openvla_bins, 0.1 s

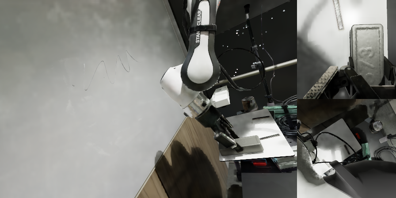R 306 154 491, 72 69 -8, -42 35 -84, 49. Camera 435, -42 -89 -18

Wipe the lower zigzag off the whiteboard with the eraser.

128 128 128 128 128 128 24
